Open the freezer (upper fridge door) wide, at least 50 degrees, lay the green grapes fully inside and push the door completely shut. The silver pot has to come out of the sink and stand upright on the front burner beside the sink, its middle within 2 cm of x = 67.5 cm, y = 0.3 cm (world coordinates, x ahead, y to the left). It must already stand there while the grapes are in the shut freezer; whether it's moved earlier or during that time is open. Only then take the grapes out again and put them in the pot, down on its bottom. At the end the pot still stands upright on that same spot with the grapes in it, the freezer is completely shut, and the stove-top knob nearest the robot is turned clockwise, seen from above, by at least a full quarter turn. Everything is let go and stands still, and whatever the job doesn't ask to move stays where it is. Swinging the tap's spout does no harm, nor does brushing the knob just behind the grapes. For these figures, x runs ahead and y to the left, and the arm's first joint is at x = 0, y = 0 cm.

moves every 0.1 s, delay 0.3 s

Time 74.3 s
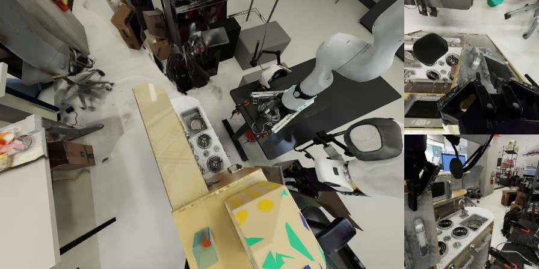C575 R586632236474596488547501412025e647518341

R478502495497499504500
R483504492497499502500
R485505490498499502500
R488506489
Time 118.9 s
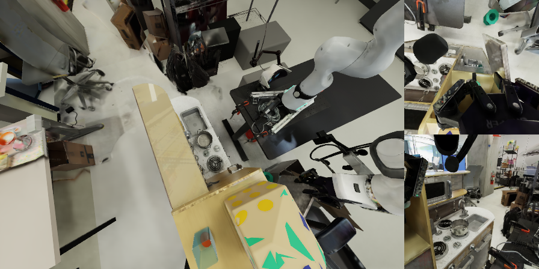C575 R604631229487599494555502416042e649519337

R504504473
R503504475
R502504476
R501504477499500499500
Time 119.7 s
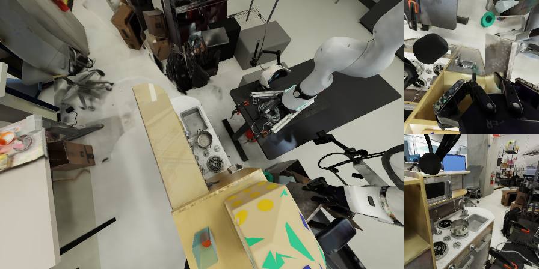C575 R610631222488599493558501418042e649521333

R496504484
R495504485
R495504486
R495504486
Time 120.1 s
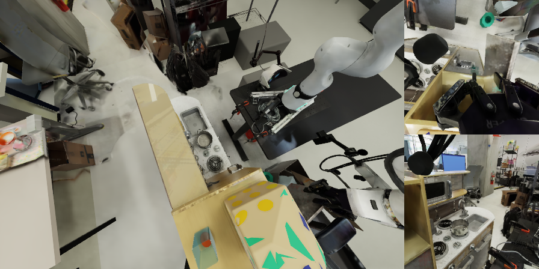C575 R611631221489599493558501419042e649521332

R496504487
R497503490
R498502494
R499500498
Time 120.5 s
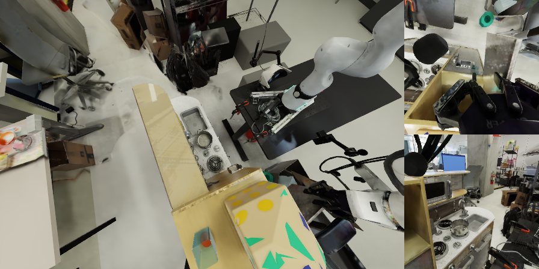C575 R611631219489599493558501418042e648522331

hold
R500499502
R500499502
R500499502
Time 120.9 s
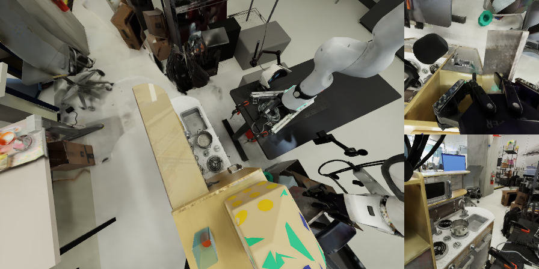C575 R610632217489599493557500418042e647523329

R500499502
R500499502
R500499502
R500499502
R500499502
R500499502
R500499502
R500499502
R500499502
R500500502
R500500502
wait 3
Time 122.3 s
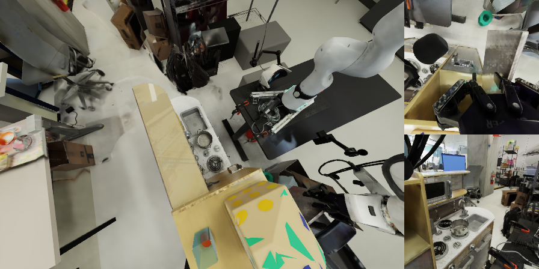C575 R610632217489599492557500418042e647523329

hold
hold
R487497508499496502530
R475494516499492504530
R464492525499488506527
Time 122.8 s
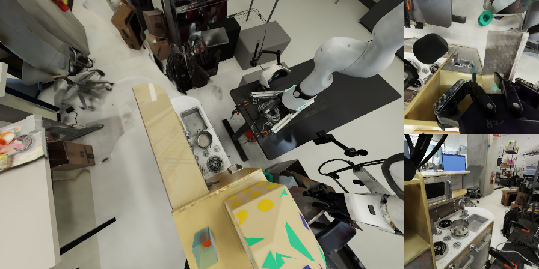C575 R610632217489599492557500418042e647523330

R470492522499490505518
R470492524499489505510
R470492525499487506500
R466492527498485507500
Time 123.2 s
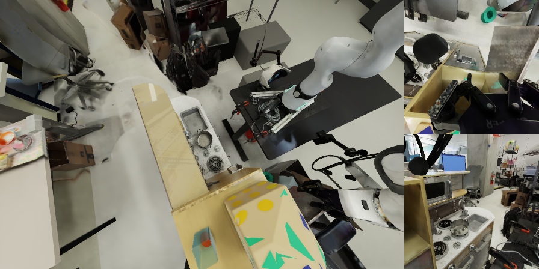C575 R603631221486599490562501421066e647521332

R473494522499488505500
R473502523497486506500
R473509523495483508500
R477512521495484507500
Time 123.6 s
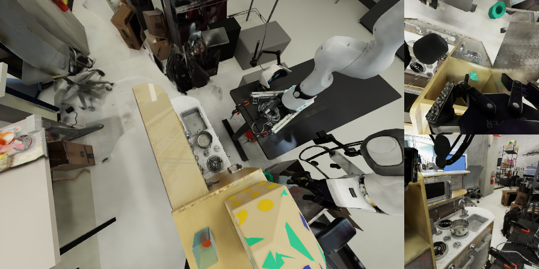C575 R594629228482597487569503428072e648519338

R484524519494485508500
R492532514492484508500
R498534510492485507500
R503540505492487506500
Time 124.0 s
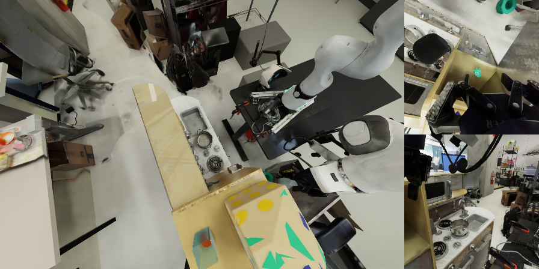C575 R585631234478595479578504438072e648518341

R503544500492488506500
R504549495491488506500
R502540494494491504500
R499541488494494503500
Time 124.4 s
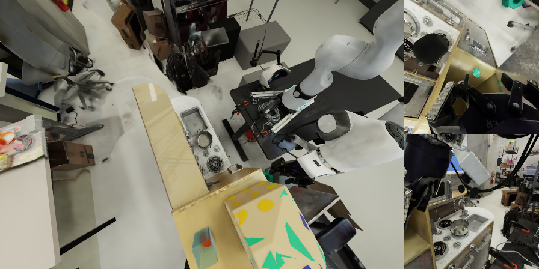C575 R585641237475591466585504448072e646519341

R496541481492495503500
R493545476491496504500
R493539480494497503500
R484536474495499503500
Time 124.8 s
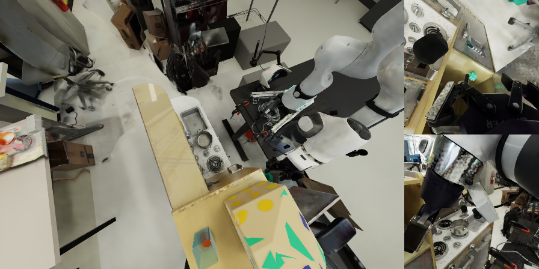C575 R587652237474586456589504455072e641523333

R474531466494502503500
R468528460493504503500
R471525465495504503500
R473524467496504502500
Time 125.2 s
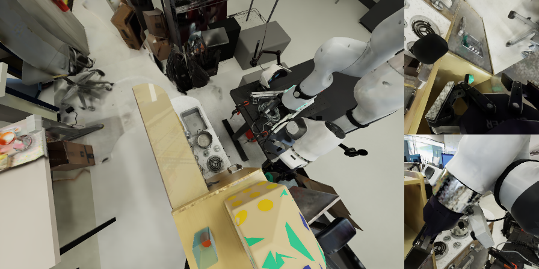C575 R587662234474582449591502458072e637530322

R475520469497504502500
R477517470497504502500
R479514473497504502500
R482514476498504501500
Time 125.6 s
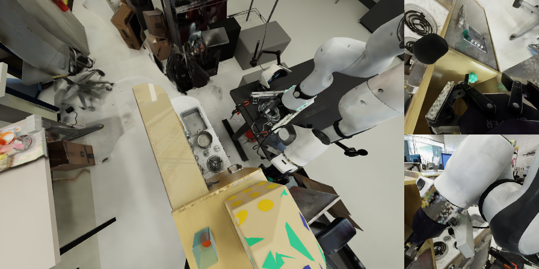C575 R581667227472579446589501455072e634536314

R485513479498503501500
R487512481498503501500
R487511482498502501500
R488512483
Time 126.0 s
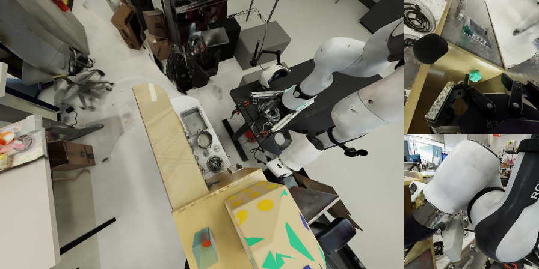C575 R576669222469577445588500452072e632541309

R488512483499502501500
R489511485
R491510488
R493509489
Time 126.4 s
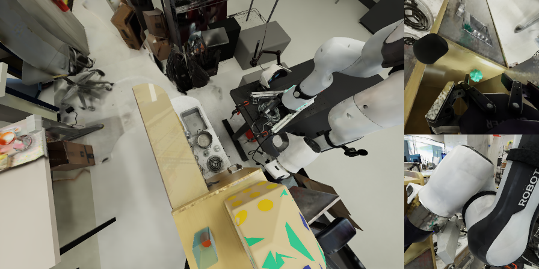C575 R574670219468576444587500450072e631544308

R494508491
R495507491
R495507491
R496507492
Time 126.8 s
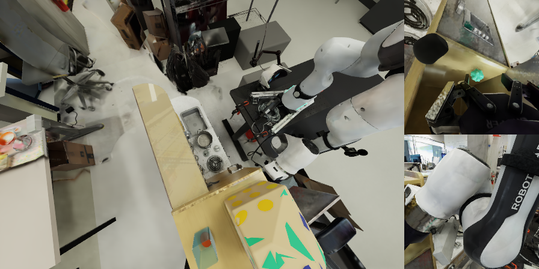C575 R573671218467576444587500450072e630545307

R498506494
R499504497
hold
hold
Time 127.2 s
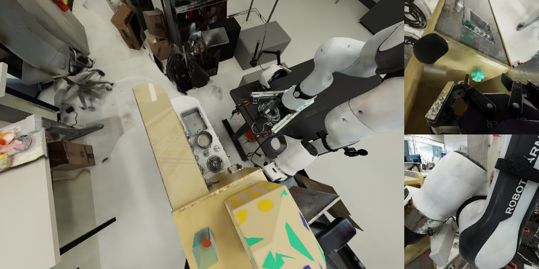C575 R571672216467576444586500449072e630547305

R500498502
R500498502
R500498502
R500498502
